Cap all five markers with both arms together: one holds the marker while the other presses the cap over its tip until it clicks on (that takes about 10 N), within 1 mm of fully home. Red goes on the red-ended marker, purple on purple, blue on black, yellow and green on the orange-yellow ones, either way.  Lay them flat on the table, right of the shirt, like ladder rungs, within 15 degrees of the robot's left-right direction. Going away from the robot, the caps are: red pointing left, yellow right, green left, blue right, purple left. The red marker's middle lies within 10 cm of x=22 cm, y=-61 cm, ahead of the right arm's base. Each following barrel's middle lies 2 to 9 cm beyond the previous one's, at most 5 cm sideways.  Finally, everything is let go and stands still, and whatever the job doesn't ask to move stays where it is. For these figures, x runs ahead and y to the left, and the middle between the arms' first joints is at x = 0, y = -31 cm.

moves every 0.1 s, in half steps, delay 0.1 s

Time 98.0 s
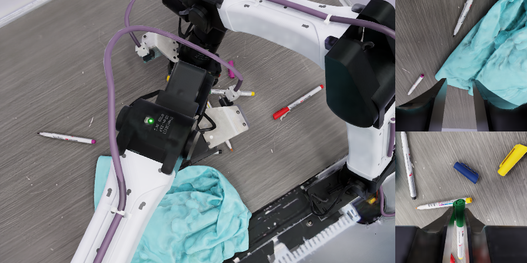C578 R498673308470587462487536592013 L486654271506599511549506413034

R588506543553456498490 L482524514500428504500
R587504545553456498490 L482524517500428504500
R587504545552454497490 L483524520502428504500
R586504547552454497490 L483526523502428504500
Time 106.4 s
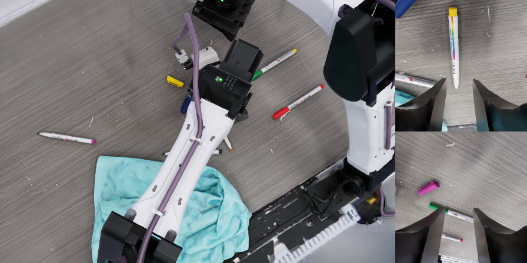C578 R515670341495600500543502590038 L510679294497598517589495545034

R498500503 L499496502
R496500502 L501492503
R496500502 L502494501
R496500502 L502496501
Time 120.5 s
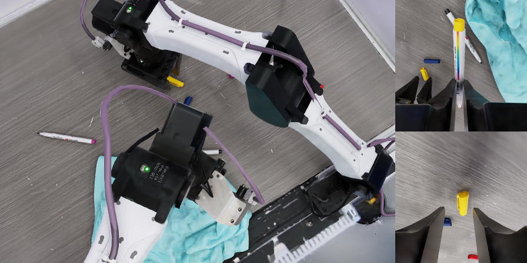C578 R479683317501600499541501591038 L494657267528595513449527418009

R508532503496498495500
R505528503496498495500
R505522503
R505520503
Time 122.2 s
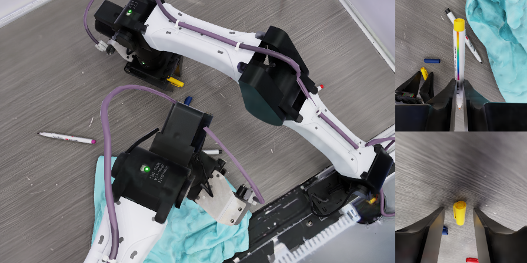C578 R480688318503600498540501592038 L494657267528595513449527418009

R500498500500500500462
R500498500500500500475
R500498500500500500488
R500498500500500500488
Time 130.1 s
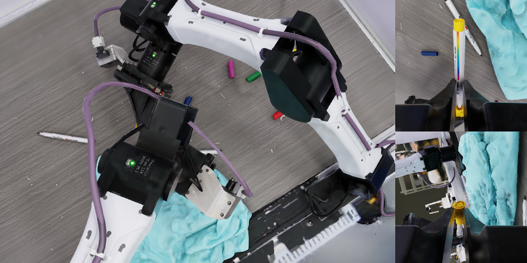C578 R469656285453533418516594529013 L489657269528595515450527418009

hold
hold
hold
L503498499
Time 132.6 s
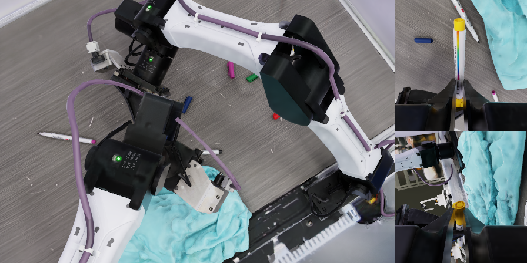C578 R469655282456534417513594532013 L483657271523596517452526416009

R537504464478498467490 L375486538517474544492
R537504464478498467490 L373486536516474546492
R537504464477498465490 L375486538516474543492
R537504464477498465490 L376486536516474543492
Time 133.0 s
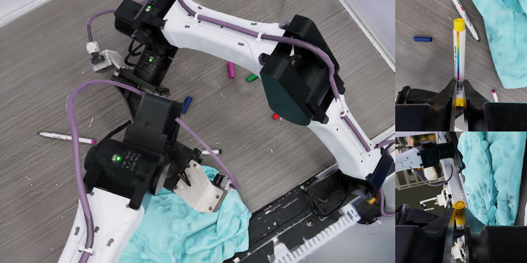C578 R469655282456534417512594532013 L483657271522596517451526416009

R537504464477498465490 L376486536516474543492
R528504475483498475490 L406490526510480532492
R518506486486500484490 L431496516507486523492
R514506490489500488490 L443498512504488519492
R511506493490502489490 L460498508503492511492
R509506496491502492490 L474498505502494508492
R508508498491502492490 L481498504501494506492
R507508497493502493490 L490498501502496501492
R506508499493502493490 L497498501499498497492
R504508500493502496490 L504498498499500497492
R504508500493502496490 L508498495499500494492
R503508502493502496490 L513498494497502493492
R503506502493502496490 L516498493498502492492
R502506504493504496490 L521498492498502492492
R502506508493504496490 L526498493498504492492
R502506508493504496490 L524498492498502492492
R503506507493504496490 L523498493498502492492
R502506508493504496490 L521498492498502492492
R502506508493504496490 L520498494498502492492
R500506507493504496490 L521498492498504492492
R500506507493504496490 L520498494498504492492
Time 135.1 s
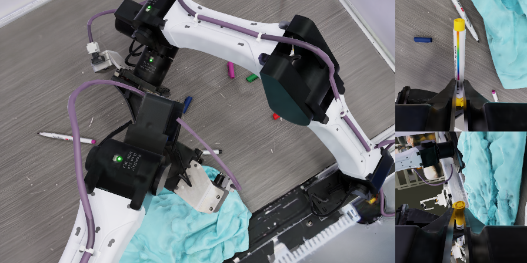C578 R469655282456534417513594532013 L483657271522596517452526416009

R500506507493504496490 L519498493498502492492
R500506507495504497490 L519498493498502492492
R500506507495504497490 L519498493498502492492
R499506506494504499490 L517498492497502493492
R498506503 L515498491497502493492
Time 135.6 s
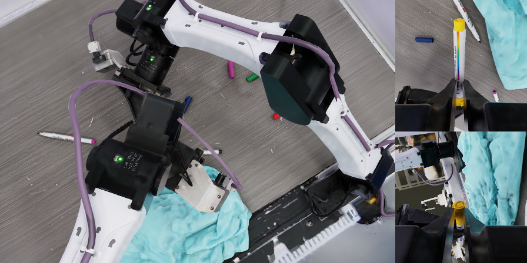C578 R470655282456534417514594532013 L484657271522596518452527417009

R498506503 L515500491497502493492
R496506502 L514500492497502493492
R496506502 L513500491497502493517
R496504502 L513500491497502493517
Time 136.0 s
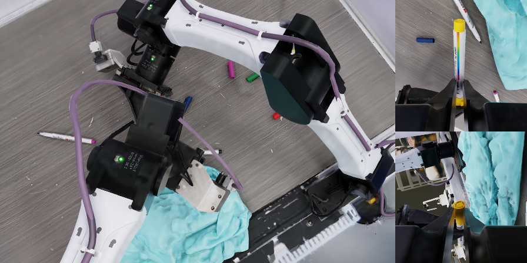C578 R470656282456534417516594530013 L484657271523596518452527417010

R494504501 L513500491496502495515
R499504494 L490500501
R502502485 L469500509502494508500
R503502483498496496490 L465500514504494509500
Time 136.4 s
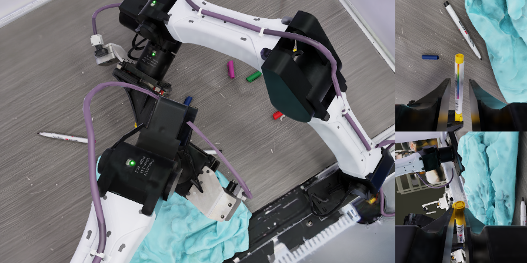C578 R469656285453533418514594530013 L490657268530595513450527418025

R503502483498496496490 L468498513504494509500
R503500488 L478498510504496509500
R504500490 L486498508505500508500
R509508501501500498490 L492498505504500505500
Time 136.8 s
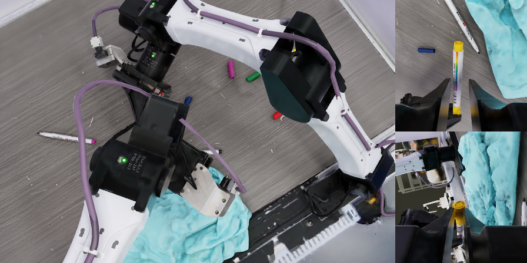C578 R469656284453533418514594530013 L487657269527595514452526416025

R516514512502504497490 L497498505
R535520527508516495490 L500498504
R549518538516528493490 L501498503
R558506555526542495490 L503498502
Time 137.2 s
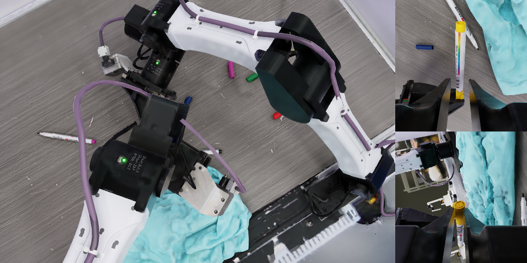C578 R475664282454532417525594523013 L486657270525596515452526416025

R548482570540548499490 L503498502
R537474577547552501490 L503498502
R534486578547552496490 L503498502
R538502575542554489490 L503498502
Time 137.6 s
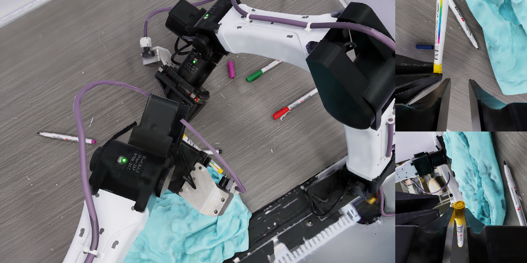C578 R487662287440543432534590527013 L486657270525596515452526416025

R542510576538556484490 L503498502
R546510578537558483490
R546506581535558482490
R548504582536558480490
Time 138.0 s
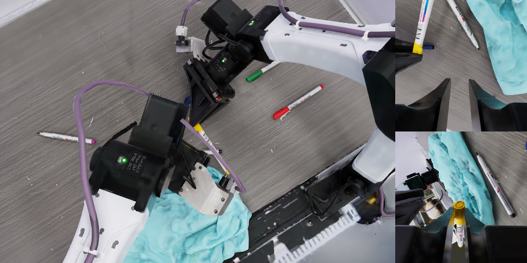C578 R496665291432555451550583524013 L486657270525595515452526416025

R550504583534560479490
R554506579531560477490
R558506581529560476490
R560506582526560474490
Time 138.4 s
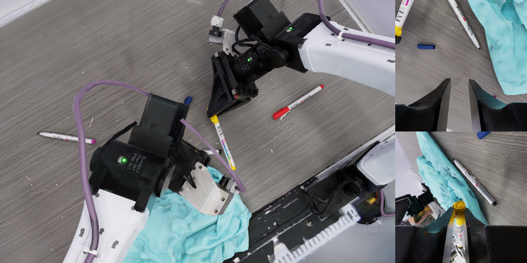C578 R504666296430565470563576518013 L486657270525595516452527417025

R564508582525560471490
R568510580524560470490
R572510578520562468490
R577510574516562467490
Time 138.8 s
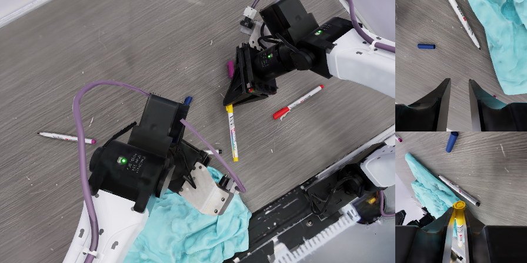C578 R514668303435575492575566503013 L486657270526595516452527417025

R580512571512562465490
R584514569510562466490 L492480495
R588514567508562465490 L483460489499498502500
R586512563507560467490 L454466495497494505500
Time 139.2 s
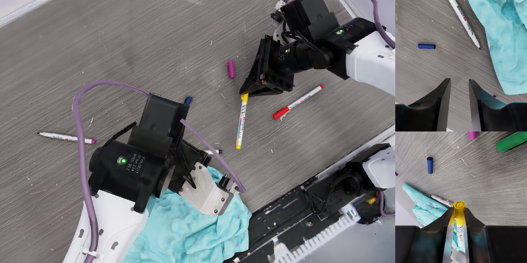C578 R524670310445584506582555484013 L486656270526595516451527417025

R583510559506556468490 L426478501497488508500
R570506551508548472490 L418500503494486510500
R566504549507544474490 L412522504492484514510
R563502546506542475490 L416536506490486515511
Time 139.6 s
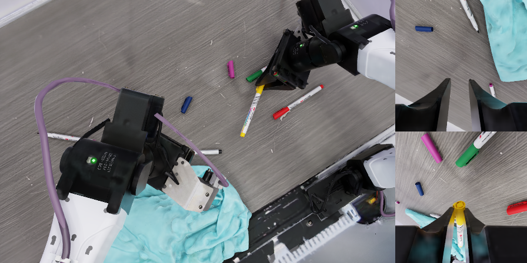C578 R532672314457589513583545466013 L476653272524595519457528414027

R566502549506542475490 L409548509489484517508
R556498547508536479490 L424550504489488514500
R556496547507534478490 L423560506486488515500
R556496549507536478490 L423568511486488515500
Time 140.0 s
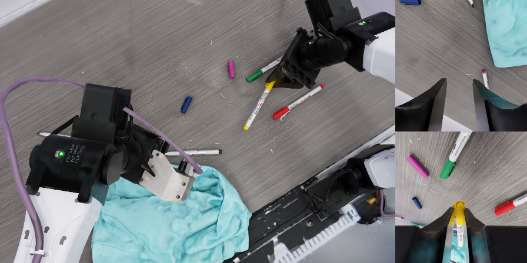C578 R538674316465592515580538453013 L466654273519596520462526411035

R563496554506540475490 L412574516485486517500
R553494554507534478490 L425566510486488515500
R553492554507534478490 L424564509486488515500
R556494554505536477490 L423564511486488515500
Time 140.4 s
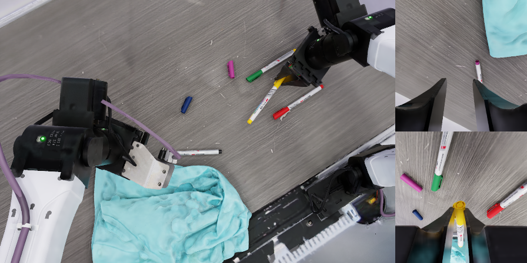C578 R543675318472595515576532443013 L457660276514597518467522408035

R564496556503540476490 L410568512486486515500
R557494552505534477490 L423562511487488513500
R557500548503532476490 L423558513489488514500
R559504546499532476490 L424552516490488515500
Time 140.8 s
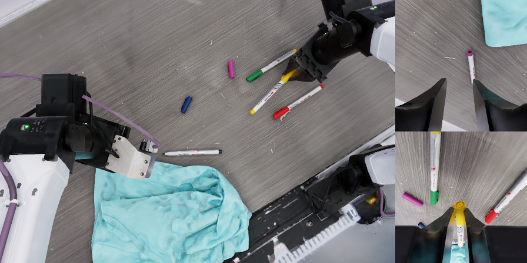C578 R548677321479597513569524432013 L445667278508598515472517405035

R566508546497534475490 L413556519490486515500
R558504543499530476490 L426546517492488514500
R552512535498524477490 L430540518492488514500
R544516528495520478490 L440534517493492512500
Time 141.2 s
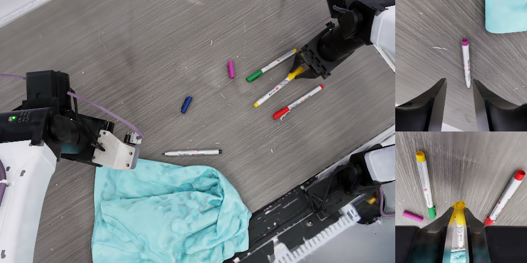C578 R553680323485599508563515424013 L436673280504599513478513403035

R543522525495518478490 L442534518493492512500
R543520525495518478490 L441538511491492511500
R540508527501514479490 L452534505489492510500
R536504529504512482490 L460530503490494508500
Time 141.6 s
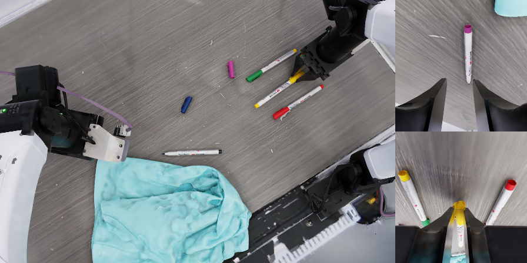C578 R555685323489599500560507420013 L430675282500599512481512402035

R532502527504510482490 L466526505492496509500
R531502526503508483490 L467526500491496506500
R531504526503508483490 L465528499491496506500
R531502526506508483490 L464528501491494506500
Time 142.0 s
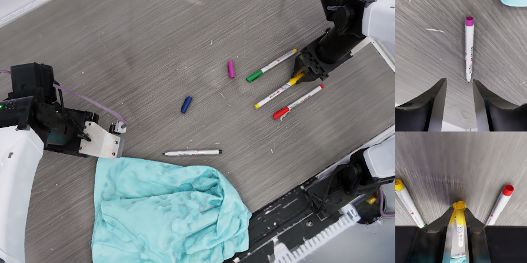C578 R555686322490599497559504419013 L428676283499599511482511402035

R531502526506508483490 L466528502490494508500
R531500526506506483490 L470526503491496506500
R531500526506506483490 L477524500491496506500
R530498528508506484490 L480522494491496506500
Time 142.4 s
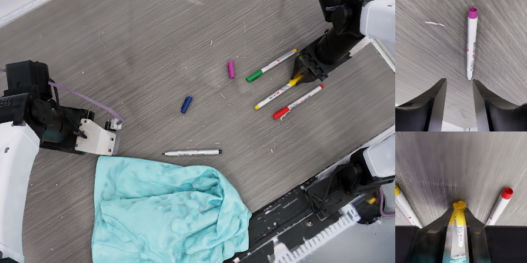C578 R556687322490599495559502419013 L425677284498599511483511402035

R530498528508506484490 L483520494492498505500
R530498528508506484490 L483520494492498505500
R530498528508506484490 L483520494492498505500
R529498525510506485490 L484520495492498505500
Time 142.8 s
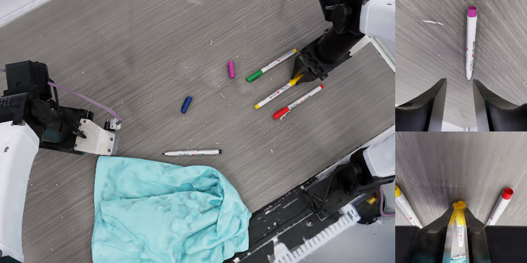C578 R556687323491599495559502419013 L424678284497599510484510402035

R523498519508504486490 L490514496493498503500
R516498512506502490490 L497504498
R511496509504502493490
R506496506 L501496498
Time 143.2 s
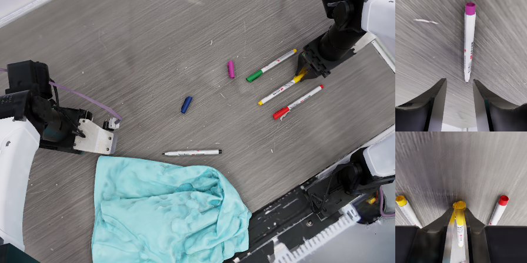C578 R559688325497600497557500418013 L422680285495600508484507401035

R502496504 L503498495
R501496503 L503500495
L503500495
L503500495
L502500497
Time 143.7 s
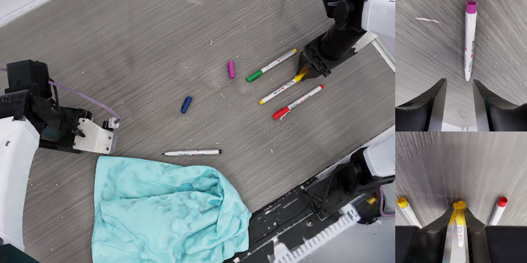C578 R559688325497600498557500418013 L422680284495600508484507401035

hold
hold
hold
hold
hold
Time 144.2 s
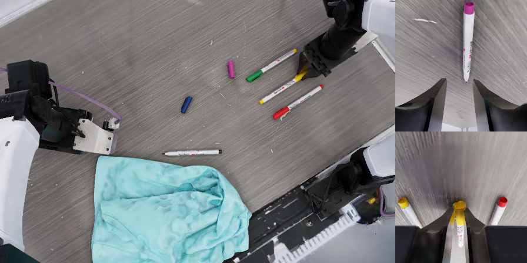C578 R559687325498600498557500417013 L422680284495600507484507401035

hold
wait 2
R498500499501500503520
R498500499501500503520
R497500498499500502518
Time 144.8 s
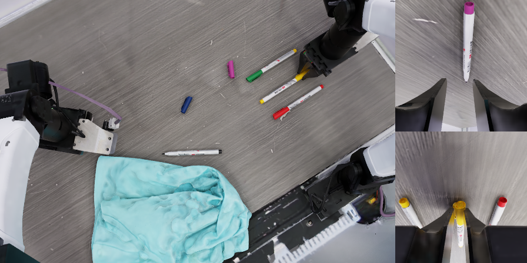C578 R560687325498600499556500417030 L422680284495600507484507401035

R497502498
R492480505508498503500
R489460514518496504500
R468444520525482506500
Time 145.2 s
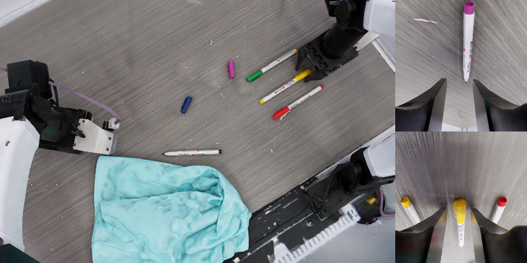C578 R560685326497600502556503417032 L422680284495600507484507401035

R448440522525468506500
R428462514514456504507
R419482506504446500507
R420500495498444496505
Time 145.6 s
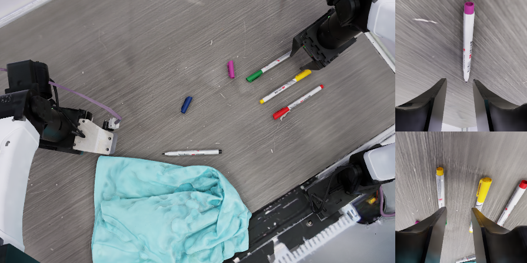C578 R551675330493599515568516428038 L422680284495600507484507401035

R424512490492442495500
R426520487490442494500
R427518488491440492500
R426516487493440493500
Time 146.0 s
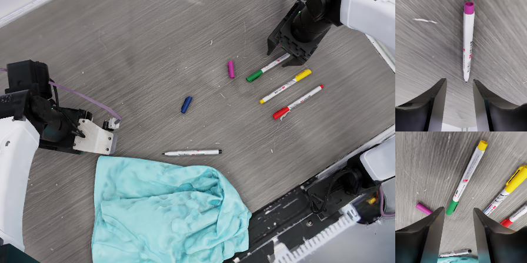C578 R538675331491599513584514448038 L422680284495600507484507401035

R425516488493440493500
R427518488492440490500 L501512498498498499500
R430520487492440490500 L502526497494498499500
R453518485493454493500 L502526497494498499500
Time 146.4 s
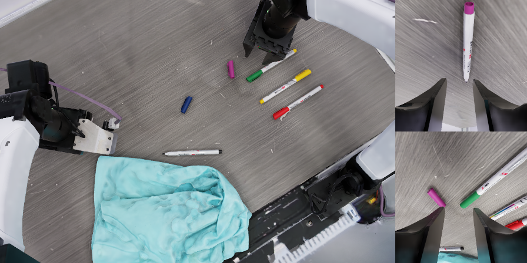C578 R525676331490599510596512473038 L422680284495600507484507401035

R460518485493458493500 L503534495492498497500
R467518484493464493500 L503538492490496496500
R461518490493464493500 L503538492490496496500
R466520486493468493500 L504534493492498497500
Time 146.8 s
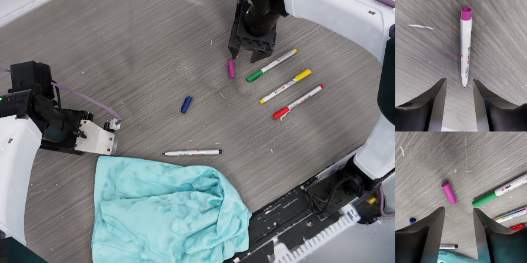C578 R519676331490599509599511489038 L423683283496600504485504401035

R471520482493470493500 L503530495492498497500
R479518485493476493500 L503526495494498499500
R480518487494478494500 L503526495494498499500
R479520489494478494500 L503526495494498499500
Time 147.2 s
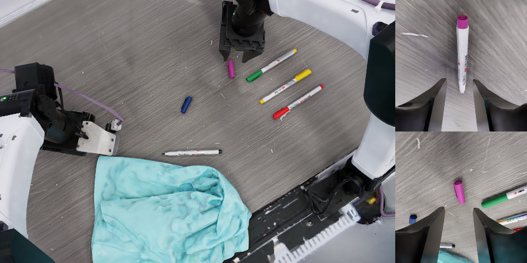C578 R515676330491599508600509499038 L423686283496600502485502401035

R480520487494478494500 L503526495494498499500
R480520487494478494500 L503528495494498499500
R484520488494482494500 L502524497494498499500
R490520489494486494500 L502520497
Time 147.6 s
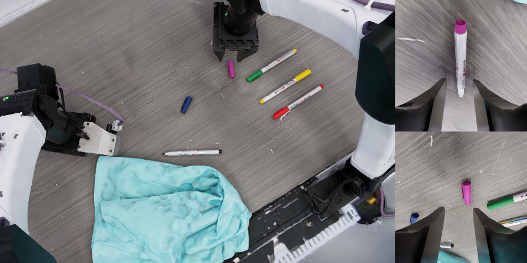C578 R512676330491599507599509507038 L423687282497600501485500401035

R496520488494490494500 L501516498
R497520489494492494500 L503514499
R497520489494492494500 L503512499
R497520489494492494500 L503514499
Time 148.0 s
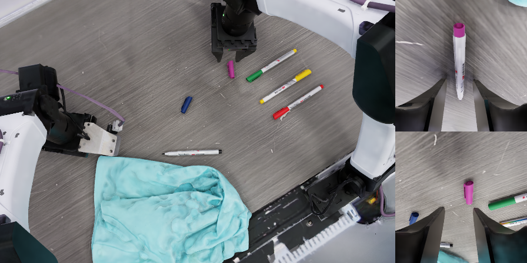C578 R512676330491599507599508508038 L423688282497600500486500401035

R498518492495494497500 L503512499
R500510493 L502506501
hold
hold
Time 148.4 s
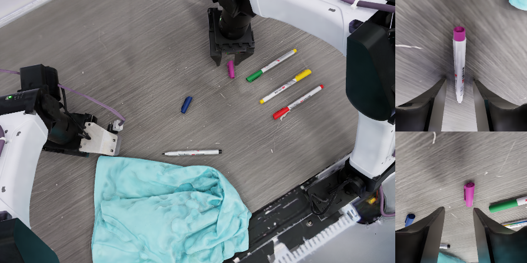C578 R512678328493600504599506511038 L423689282497600499486499401035

hold
hold
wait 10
R506512501498498496500 L501502498500500500465
R511526505494494494500 L501502498500500500465
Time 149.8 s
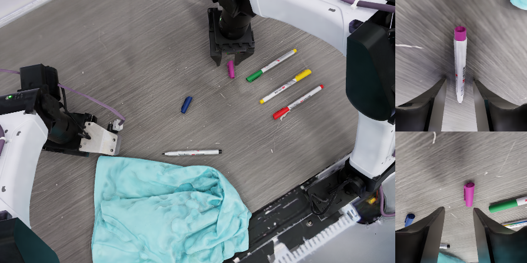C578 R512678328493600504599506511038 L423689282497600499486499401024

R512526503494494494500 L499502497500500500477
R512534500493494493500 L500502496500500500492
R512536500491496492500 L500502496500500500492
R512536500491498492500 L502502497500500500492
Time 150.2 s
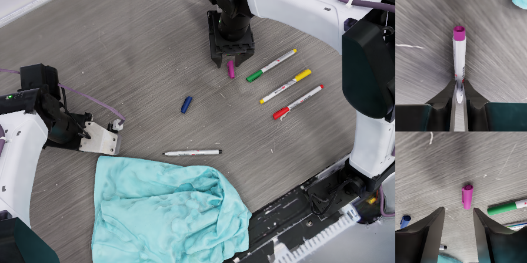C578 R512681328495600502599505514038 L423689283497600499486499401009

R512534500493498493500
R511528502493498493500
R510524504494500494500
R511528502494500494500
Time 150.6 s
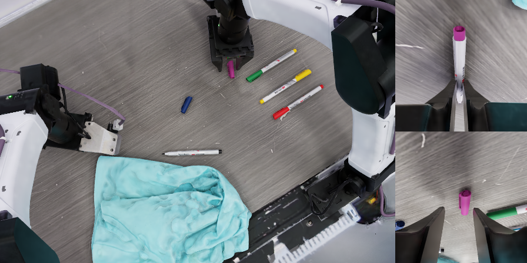C578 R513684327498600499599502515038 L423689283497600500486499401009

R509530501493500493500
R508524503494500494500
R507518504496500495500
R506512506
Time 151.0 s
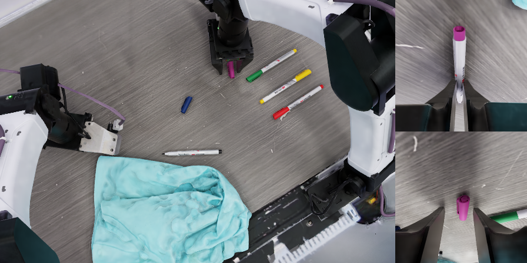C578 R513687327500600497599501515038 L423689283497600500486499401009

R503508507
R503506507
R504508505
R503506507
R503504507
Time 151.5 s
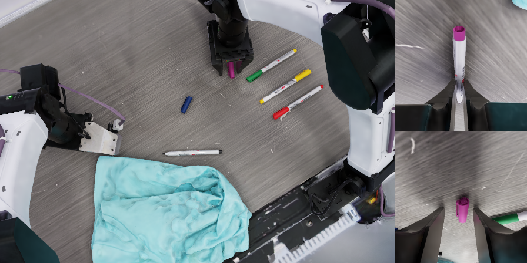C578 R514688327500600496599500515038 L423689283497600500486499401009

R502502504
R503502502
hold
hold
R502502501500500500462
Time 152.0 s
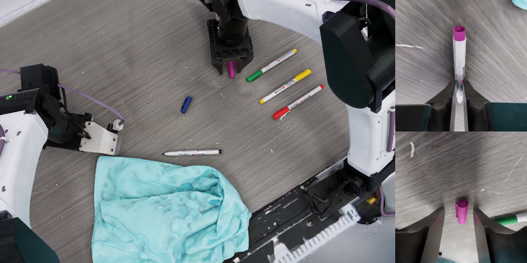C578 R514688327500600496599501515038 L423689283497600500486499401009

R502502501500500500462
R500502500500500500475
R497502501502500501488
R497502501502500501488
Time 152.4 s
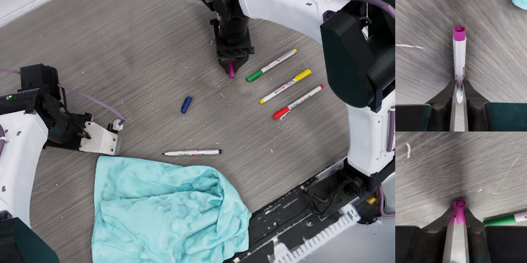C578 R514688327500600496599500514013 L423689283497600500486499401009

R497502501502500501488
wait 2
R492480505506500506490
R489460510511500509490
R479434511514498518490 L499482502504500500492
R470408510521496527490 L497462508511500502492
R454400490513488539490 L501434513517502503492
R442404468506480546490 L507410516523502505492
R435428450495474549490 L532398513526508504492
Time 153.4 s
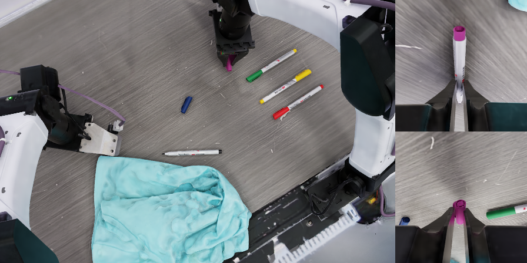C578 R510677329488599503598512517013 L423688282497600500486500401009

R435450438488470546490 L556396509527512503492
R445462444487472539490 L560416507523514500492
R447460448488474538490 L569434503520514498492
R447454453489474540490 L571446500517514496492
